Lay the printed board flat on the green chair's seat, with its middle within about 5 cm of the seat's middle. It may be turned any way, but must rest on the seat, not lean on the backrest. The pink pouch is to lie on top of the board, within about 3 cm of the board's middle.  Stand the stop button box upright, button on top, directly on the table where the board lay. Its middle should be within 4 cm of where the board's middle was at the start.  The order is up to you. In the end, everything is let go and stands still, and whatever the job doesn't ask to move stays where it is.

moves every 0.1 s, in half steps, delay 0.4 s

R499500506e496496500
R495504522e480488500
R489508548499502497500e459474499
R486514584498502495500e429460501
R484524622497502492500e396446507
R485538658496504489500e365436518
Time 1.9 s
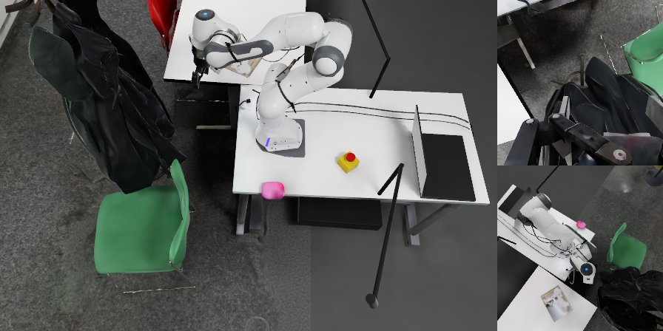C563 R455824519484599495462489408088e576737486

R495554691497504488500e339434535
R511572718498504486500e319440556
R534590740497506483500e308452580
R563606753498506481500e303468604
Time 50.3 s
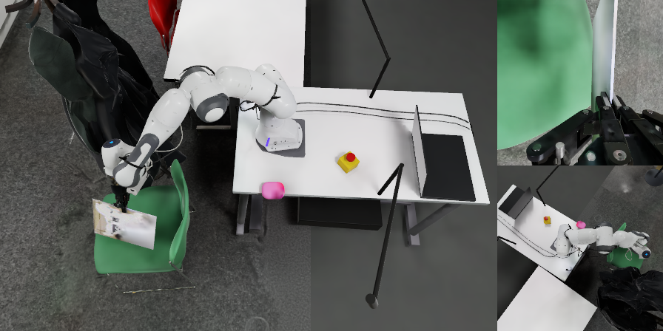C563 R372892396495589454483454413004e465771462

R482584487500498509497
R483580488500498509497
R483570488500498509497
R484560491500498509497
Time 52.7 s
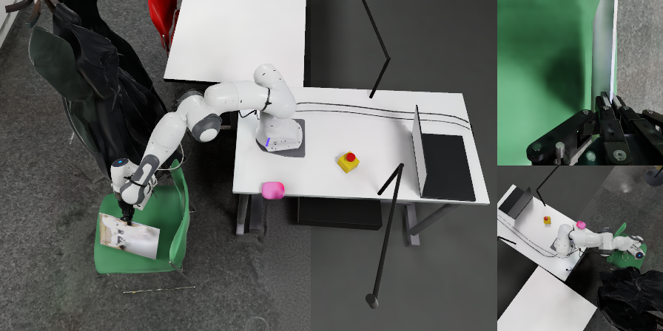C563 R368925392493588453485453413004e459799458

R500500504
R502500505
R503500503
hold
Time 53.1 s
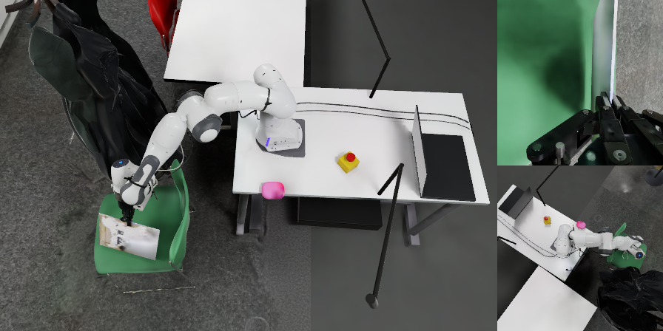C563 R368924392492588453486452413004e459799458

hold
hold
hold
hold
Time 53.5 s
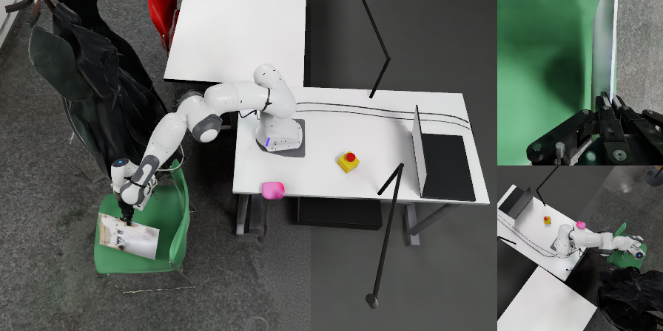C563 R368925392492588453485453413004e459799458

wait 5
R504508500
R506516501
R506524501
R507530499
R505532498
R502532496
R498536504501500503497
R494540508
R491546516503500503497
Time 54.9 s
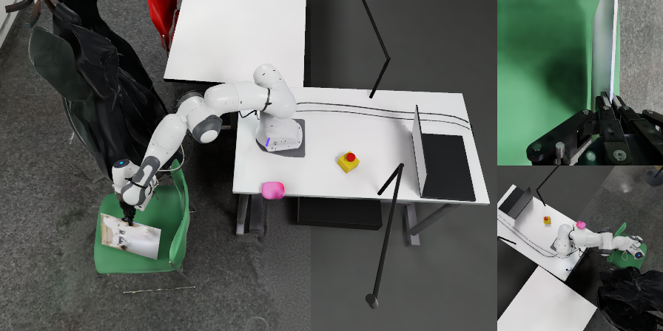C563 R369927393493588454485453413004e459800458

R488552521505502504497
R489556528507502503497
R491558529507502503497
R500500500500500500497
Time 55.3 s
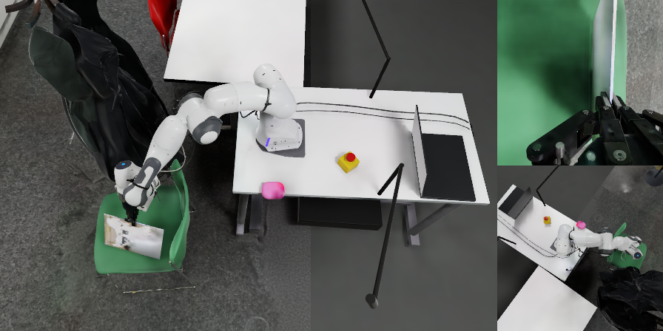C563 R371931394495589455485454412004e459802458

hold
hold
hold
R497506501501500503497
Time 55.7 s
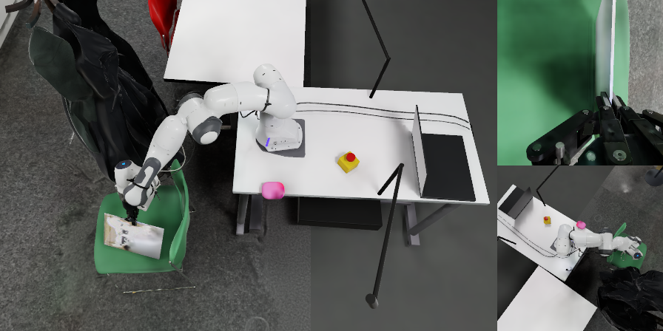C563 R371932395495589455485455412004e459802458

R495510502
R490518507503500503497
R488526512505500504497
R488538521507500503497
R489548528507500503497
R492558536510500502497
R494568543512500503497
R495574550514500502497
R495582555514502502497
R498586558517502501496
R499588556517502501495
R500590553517502501495
R502590549517502501493
R504588544515502500492
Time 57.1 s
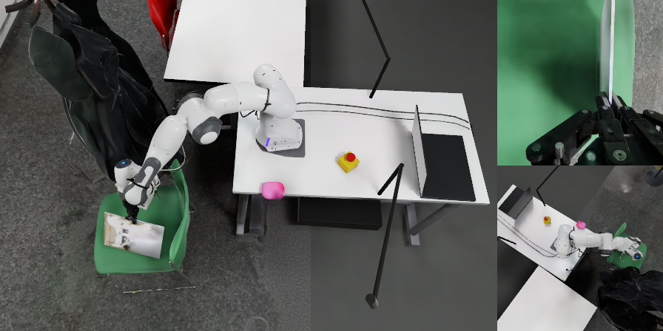C563 R371933398495590457485456411006e458803458

R504586539515502500491
R504586535515502500490
R506584531515502500489
R505584528515504500488
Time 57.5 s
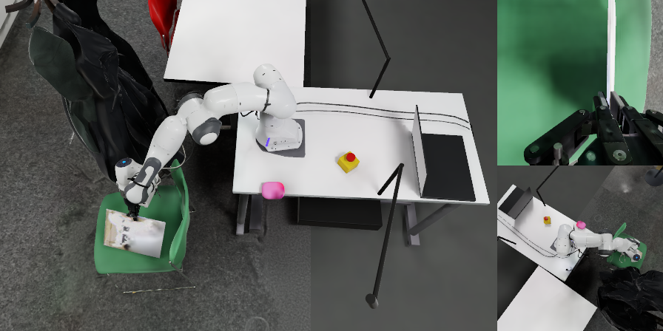C563 R371937403496592460485460410010e458804459

R506582525515504500487
R508582521515504500486
R507580519515504500485
R507578519513504500484
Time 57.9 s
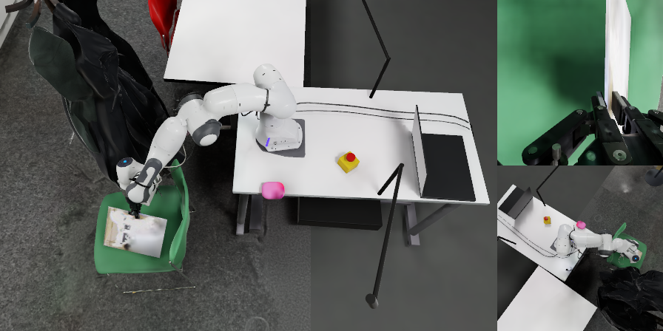C563 R371941408496593463486463408014e458807459

R506576516513504501483
R506576516511504500482
R508576512509504500481
R508576510508504501490
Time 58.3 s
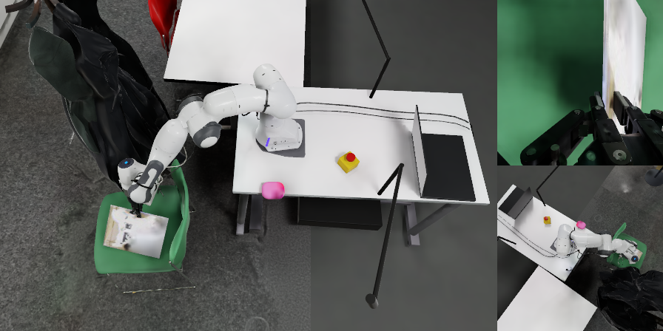C563 R372946412496594467486467407018e458810459

R511576509506504501490
R509574509504504500490
R509572509504504500490
R507570508
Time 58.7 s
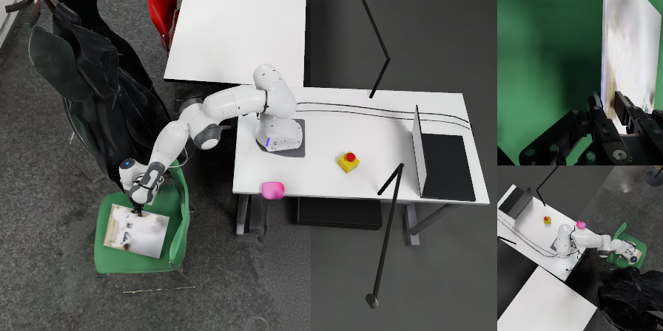C563 R372951415496595469486469406021e458814459

R506568505
R506558501
R505548498
R504536495504504502529
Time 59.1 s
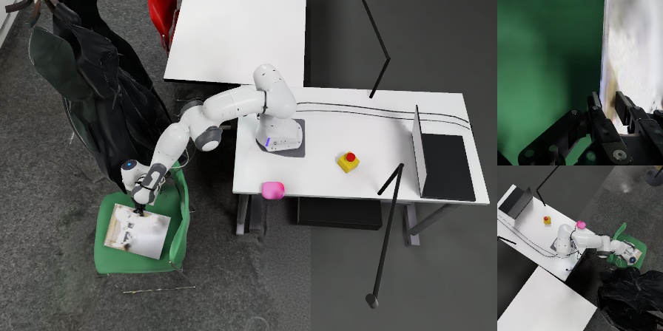C563 R372956417497595470486470406023e459818460

R505528494504504502529
R506508492504504502529
R503490493504504502525
R501462494502504501525
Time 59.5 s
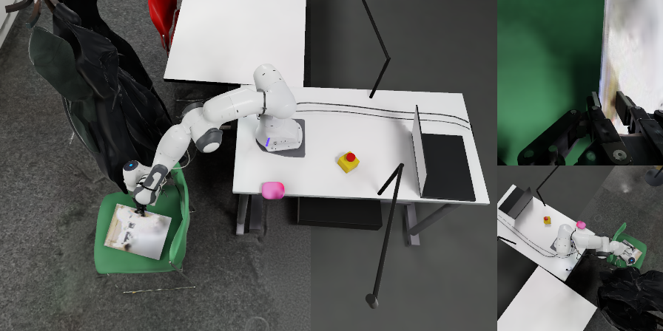C563 R373960418496595470486470406024e459823461

R502440496502504501516
R504420500503504499516
R509410500503502499508
R514432502503502499507
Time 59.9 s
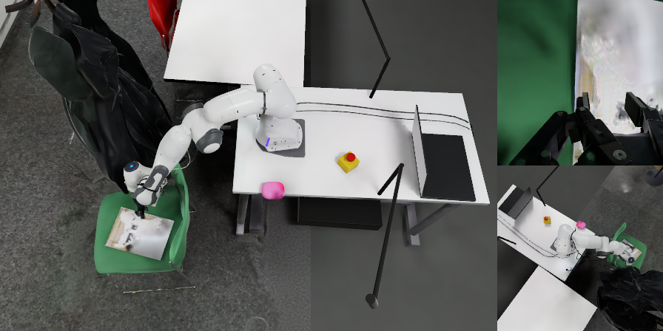C563 R373961418496595470486470406051e459822461

R519458502
R523482504
R521496503
R517500501
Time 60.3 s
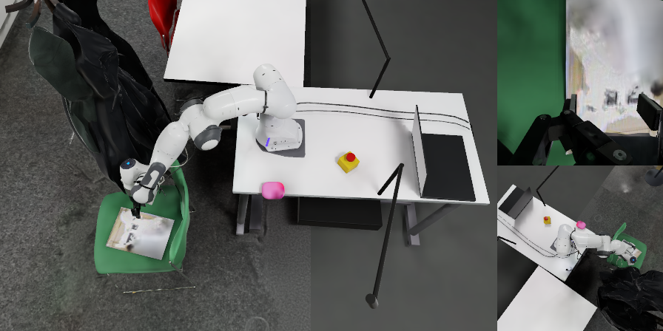C563 R371951417495595470485470406071e458815460

R512500499
R507496499
R503494499
R499494502
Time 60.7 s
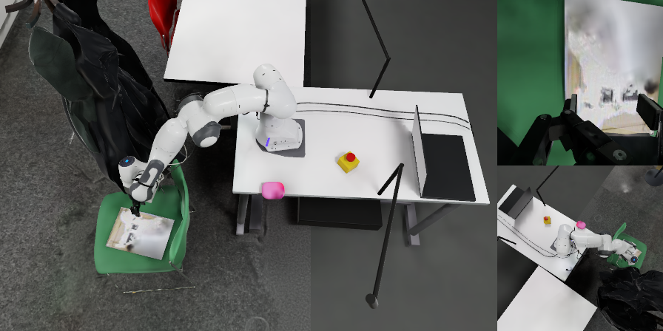C563 R372948418496596471485471406071e458809460

R498496504
R498500504
R498502504
hold
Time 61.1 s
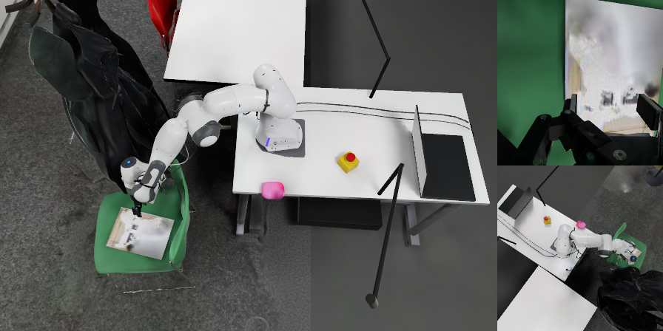C563 R374948417495596472485471405071e458808459

hold
R499502497
R499502497
hold
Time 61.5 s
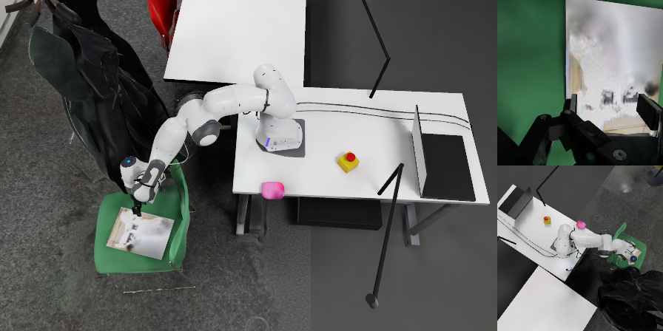C563 R373947418496596472485471405071e458807460

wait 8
R498454495504492500500
R498406490506484501500
R500360487511476500505
R508328488512472497505
R520316494516470494507
R529316500517472492500
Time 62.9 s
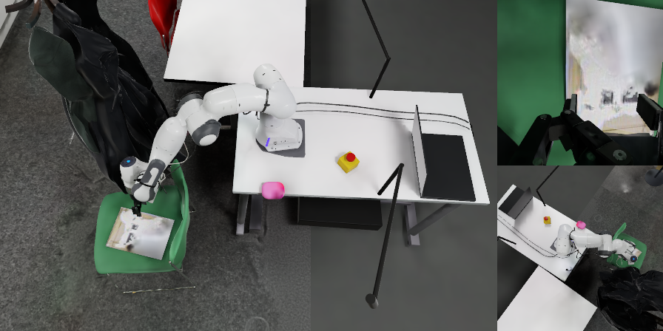C563 R373946417495596472486472405071e458805460

R535320505519470493505
R539326507519470493500
R548332504518466495505
R555334499518462495500
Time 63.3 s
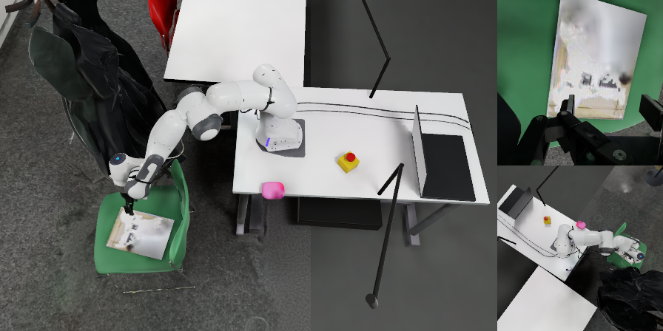C563 R369924413496597475500475403077e460792458

R571346495517454497500
R582356493515446496500
R594376492514442498500
R599392495512440497500
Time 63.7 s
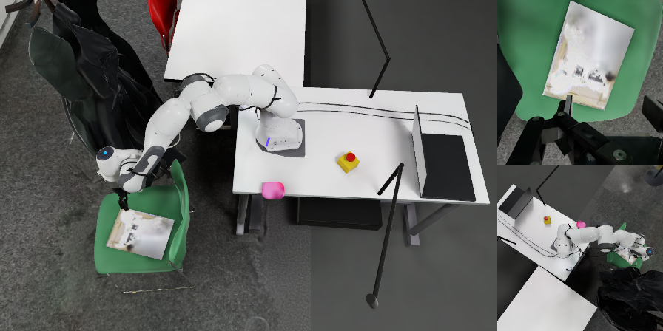C563 R370899411499598483516483403083e466775457

R605410495512440499500
R610422495510438498500
R613436492508438497500
R616442491508438497500
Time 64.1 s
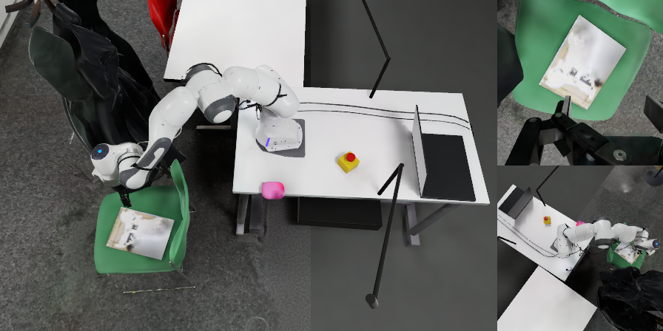C563 R378879407501599490538490408084e474762457

R591458498506454496500
R591462498504454495500
R593466498504450495500
R576472502504460495500
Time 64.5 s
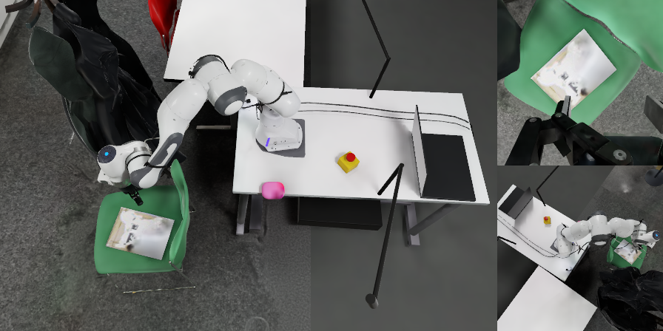C563 R390869404502600496562496422084e482752458

R585472497503456497500
R593474494503452497500
R576476497503460499500
R583476496503458499500
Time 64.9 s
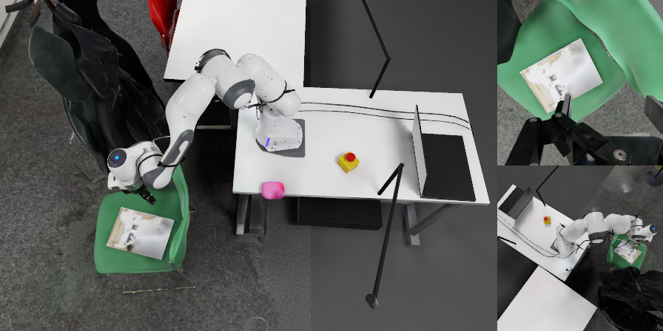C563 R401866401503600499578498437084e488746459

R587476493502454501500
R572480497502460501500
R577480495502456501500
R583480496501452503500
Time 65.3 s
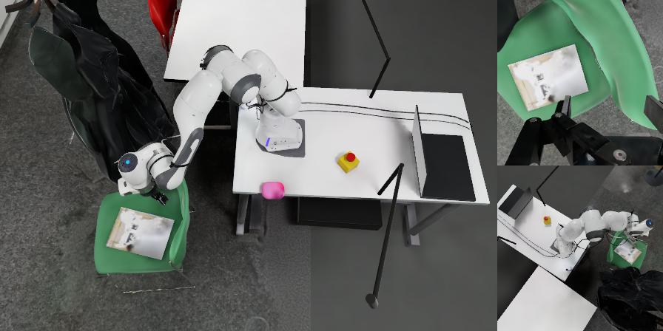C563 R412864399503600503588498453084e493742461

R567482498499460502500
R576480497499458502500
R582480498501454503500
R568482500499460502500
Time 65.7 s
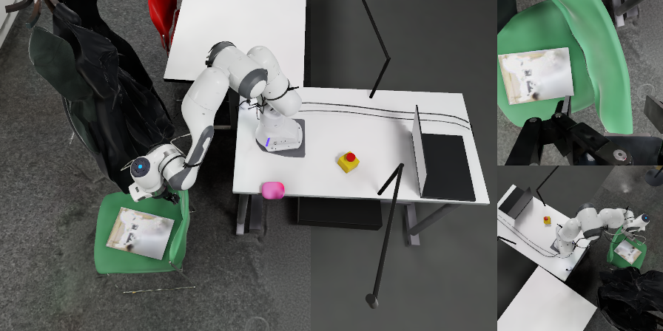C563 R422863398503600506596499471084e498738462

R577482500498458504500
R582482502500454504500
R568482505500460504500
R577482504500458504500
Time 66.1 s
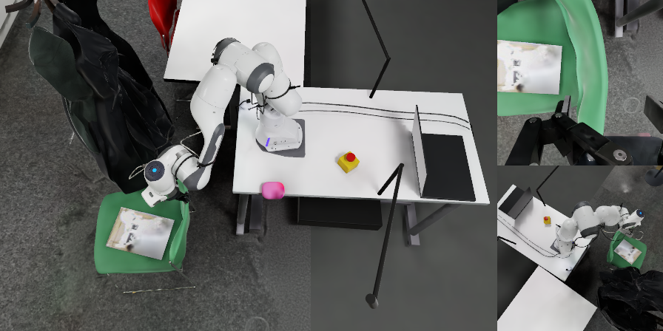C563 R433862396501600508600500490084e503735464

R582480504500454504500
R568482505499460502500
R575482508501458503500
R579482510500456504500
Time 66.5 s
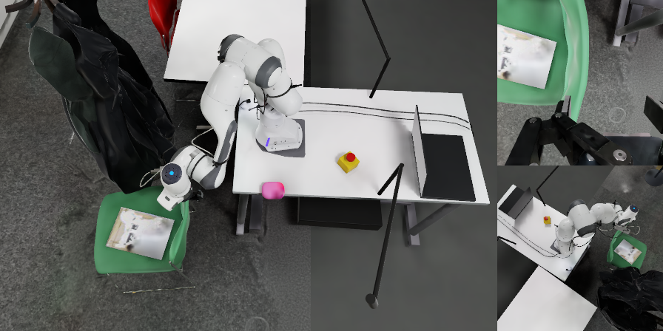C563 R444862396498599510600501509084e508732466

R568484509500460504500
R577484509500458504500
R583484511500456504500
R570484510500460504500
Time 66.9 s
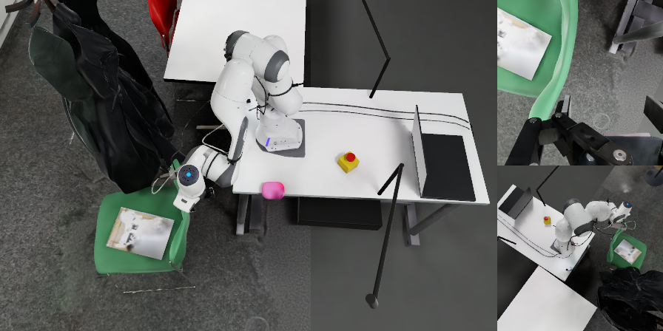C563 R455861396495599512596501528084e514730469

R576484512500458504500
R579482514500456504500
R570484514500460504500
R577484515499458506500
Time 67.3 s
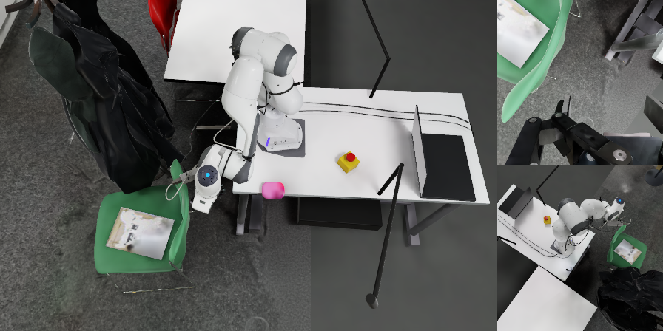C563 R467862397491599513589502546084e519728472

R580484517501456507500
R574484516499460506500
R578484518499458506500
R581484519499456506500
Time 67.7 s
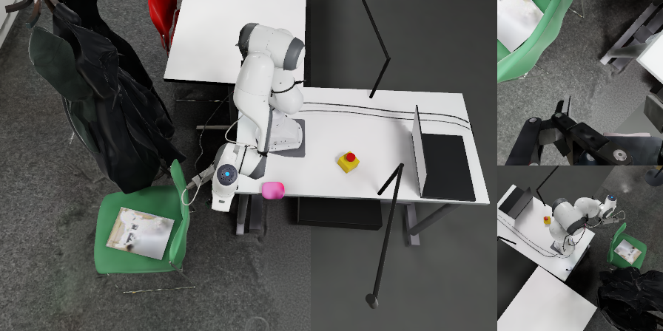C563 R479862398487598513579502562084e525726476

R573486518499460506500
R577486520499458506500
R579486519501456507500
R573486518499458506500
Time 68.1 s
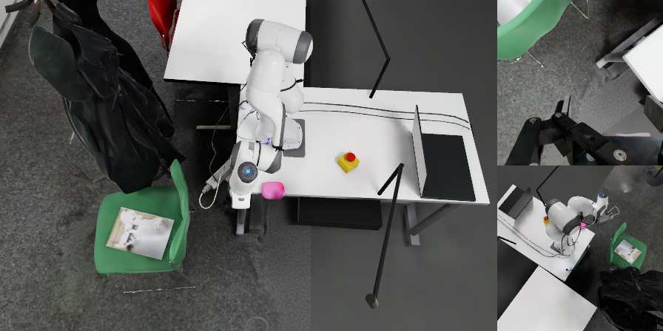C563 R491862401482598512565503576084e531725480

R578486518499458506500
R580488517499458506500
R577488515499460506500
R580490517499458506500
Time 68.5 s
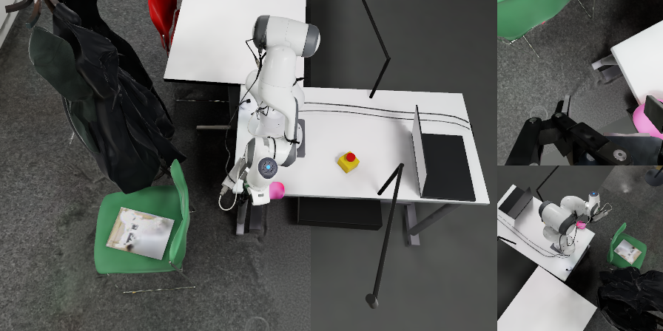C563 R503863404477597511550502587084e537724485

R584492518499458506500
R582494518500458504500
R585500521500460504500
R585504521498462504500
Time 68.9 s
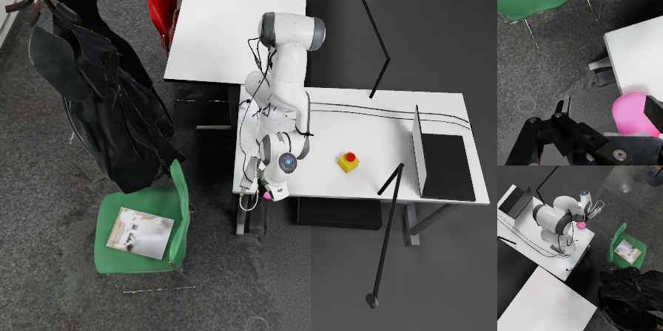C563 R516864408472596509533501595084e541724490

R584508523499464502500
R568504515497472501500
R554510516498482499500
R542514515496492498500
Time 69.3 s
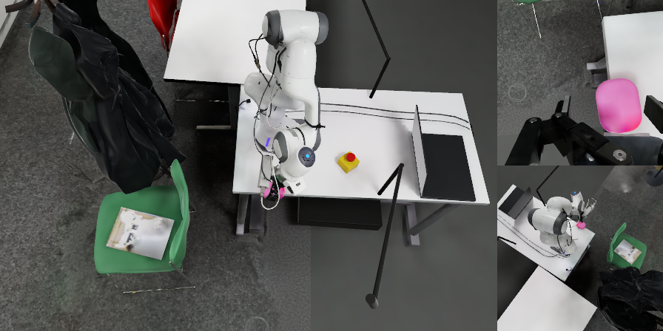C563 R528866412467594505514500599084e545725495

R537518515495498496500
R534518511495500496500
R533518509495500496500
R532514506
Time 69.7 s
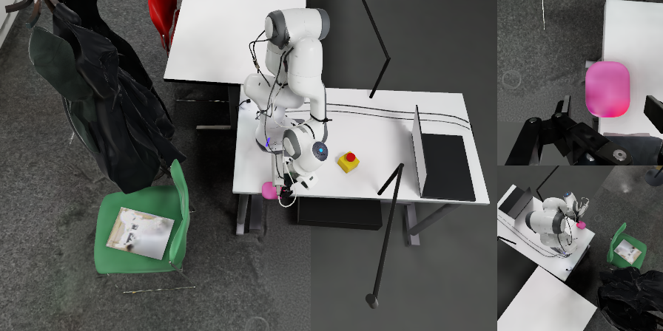C563 R537869416464593502500498600084e546725497

R530512502
R529512500e491498485
R528510497e490498482
R528512497
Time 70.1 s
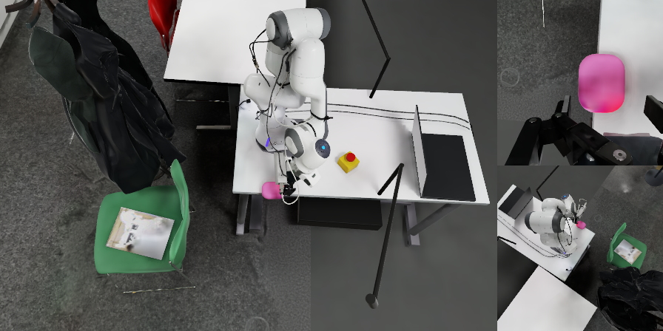C563 R540872420464593501498499600084e547725497

R524508496
R520504494
R518500490
R517498488
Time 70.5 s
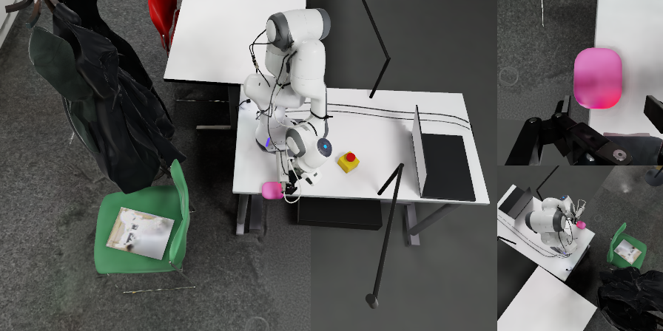C563 R541874421464593500498499600084e547725495

R515496487
R515496487
R512496488
R509496491
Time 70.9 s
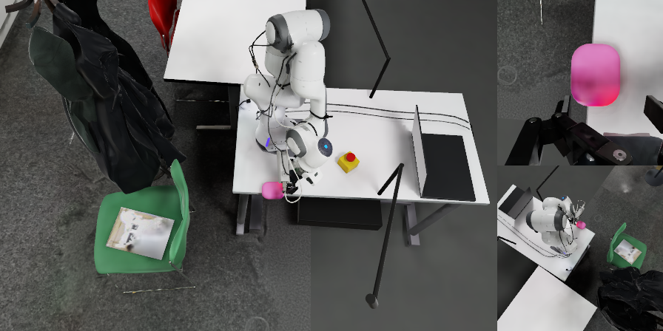C563 R542875422464593501498499600084e547725494

R506496492
R504498495
R503500497
hold
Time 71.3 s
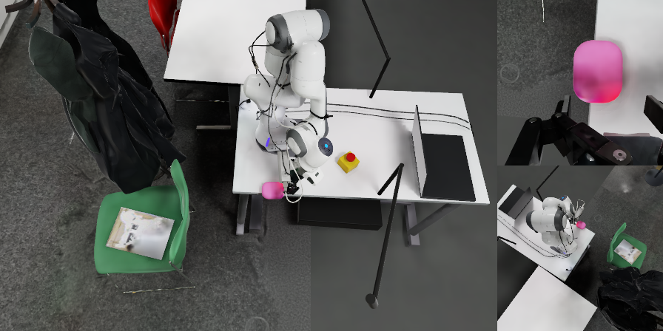C563 R544875422465594499498500600084e546725494

hold
hold
hold
hold
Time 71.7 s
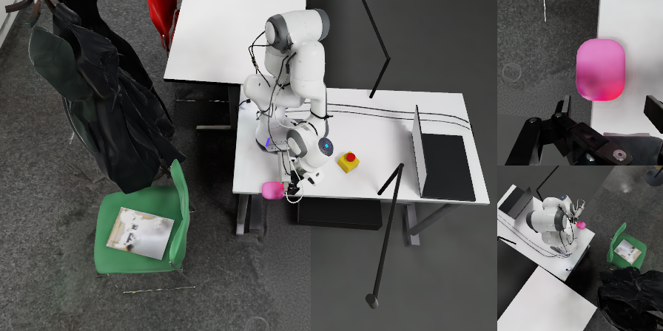C563 R544875421466594499498501600084e546725494

hold
hold
R493522501
R486546502
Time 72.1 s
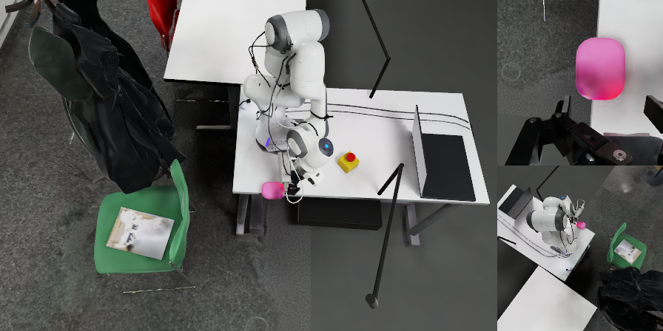C563 R545875421466594499498500600084e546725493

R481564502
R484574506
R496560505505502494500
R504552502503502493500
R506544496502500495500
R502538495
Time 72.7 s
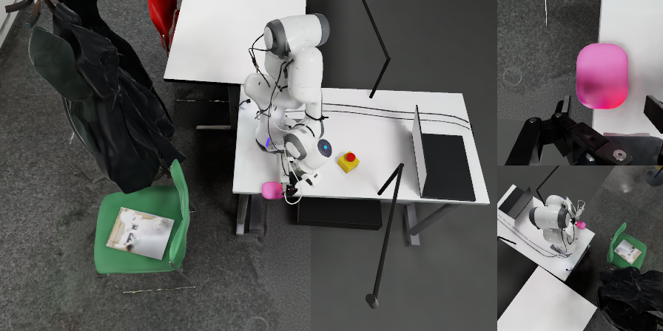C563 R541879421463593498498502600084e544725487

R503528497
R499524497
R494520495
R489520495
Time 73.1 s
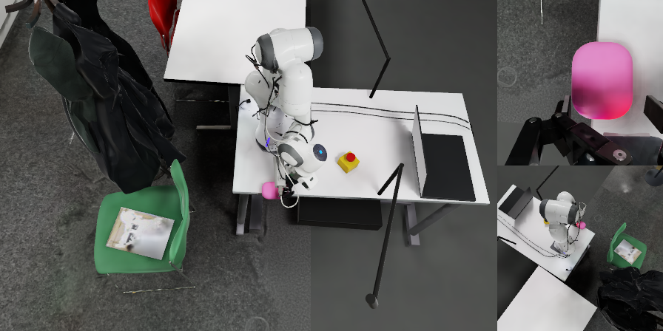C563 R540887422464593499499500600084e538726474

R486522496
R486522498
R487520499
R490514498
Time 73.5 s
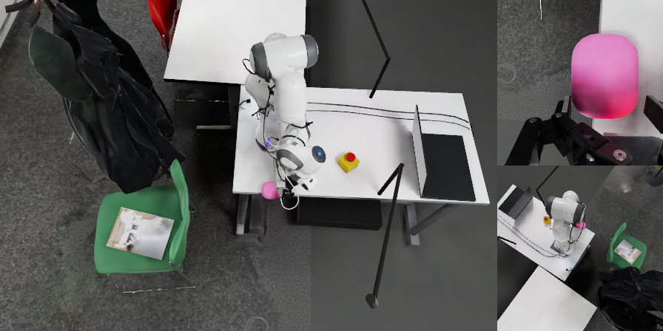C563 R540890421466594499499500600084e534728467

R492508499
R492504499
R490500498
R490500498
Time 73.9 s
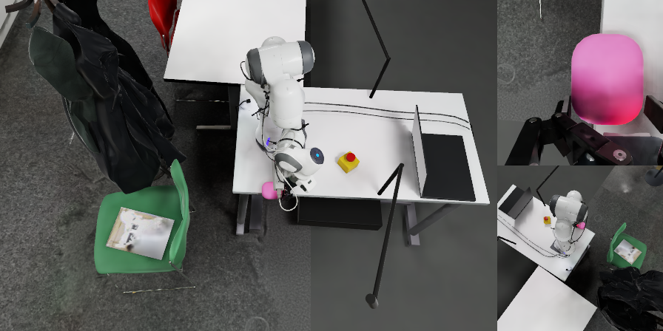C563 R539893421466594500499500600084e531729463

R492500499
R494500499
hold
hold
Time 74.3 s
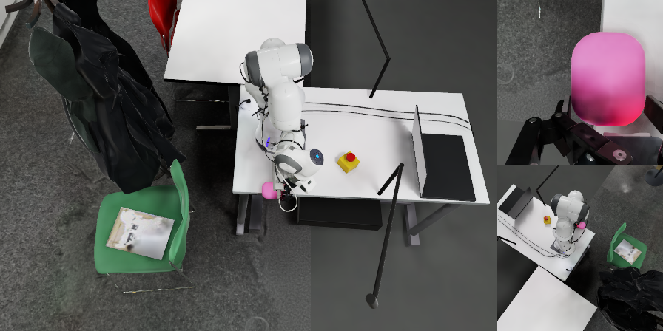C563 R539894421466594500499500600084e530730461

hold
hold
hold
R503500499498500499460
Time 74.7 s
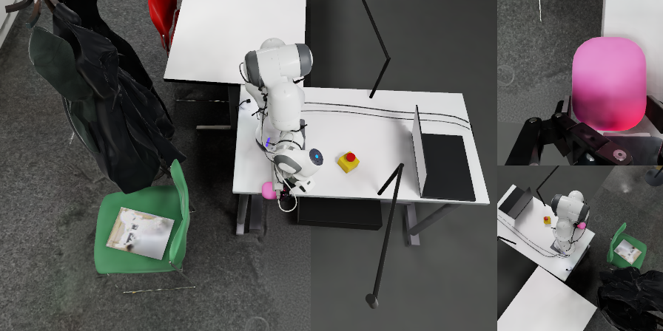C563 R538894421465594500499500600084e529730461

R503500499498500499460
R502500501500500500460
R502500501501500498460
R502500501501500498460
R502500501501500498460
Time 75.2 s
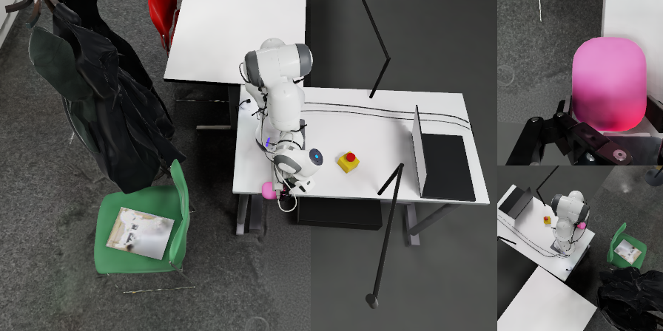C563 R538894421465594500499500600077e529730461

R502500501501500498460
hold
hold
hold
